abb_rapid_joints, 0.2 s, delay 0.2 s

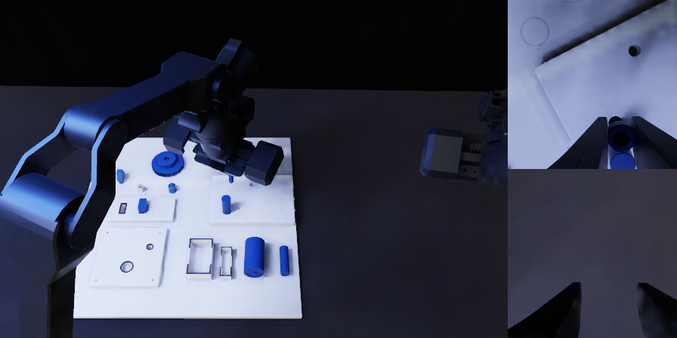R joints -8 67 57 -36 1 1, 332 -301 212, 69 -11 -71, -16 -99 0, 27. L joints -25 117 96 -55 0 -1, 405 58 95, 22 -12 -97, -42 -91 1, 9. Camera -117 2 705, 65 2 -76, 2 -100 0
T_ROB_R: MoveAbsJ [-8.4,66.7,57.2,-35.9,0.7,0.5], vmax, fine, tool0;
T_ROB_R: g_MoveTo 27.4;
T_ROB_L: MoveAbsJ [-25.2,116.5,96.3,-55.1,0.5,-0.7], vmax, fine, tool0;
T_ROB_L: g_MoveTo 9.2;

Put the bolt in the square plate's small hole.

T_ROB_R: g_MoveTo 28.2;
T_ROB_L: MoveAbsJ [-16.9,98.8,73.3,-55.4,0.3,-1.9], vmax, fine, tool0;
T_ROB_L: g_MoveTo 2.2;
